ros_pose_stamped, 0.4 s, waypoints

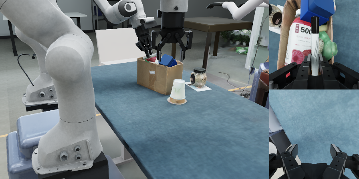R 340 -245 295, -1 0 -100, 91 -42 0, 68. L 518 212 185, 17 -35 -92, -96 -26 -8, 14. Camera -143 -932 518, 41 83 -38, 90 -44 1
right_pose: {position: {x: 0.3396, y: -0.2447, z: 0.2946}, orientation: {x: -0.843, y: -0.537, z: 0.003, w: 0.001}}
right_gripper: {position: 0.0680}
left_pose: {position: {x: 0.5178, y: 0.2117, z: 0.1849}, orientation: {x: 0.773, y: -0.601, z: 0.180, w: 0.088}}
left_gripper: {position: 0.0138}

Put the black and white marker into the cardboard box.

right_pose: {position: {x: 0.3398, y: -0.2447, z: 0.2945}, orientation: {x: -0.844, y: -0.537, z: 0.002, w: 0.002}}
right_gripper: {position: 0.0682}
left_pose: {position: {x: 0.5142, y: 0.2087, z: 0.1710}, orientation: {x: 0.768, y: -0.605, z: 0.185, w: 0.099}}
left_gripper: {position: 0.0000}
